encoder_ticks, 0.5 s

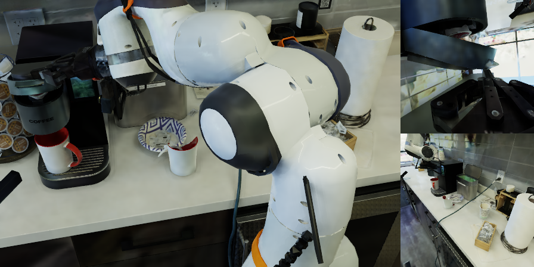R joints 24 0 6 -118 97 136 -109, 544 446 381, 24 93 -27, -95 28 13, 0. Camera -376 210 974, 74 -11 -66, -15 -99 0
2317,2052,2113,704,3147,3596,810,0

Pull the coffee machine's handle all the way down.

2321,2036,2118,660,3180,3608,777,0
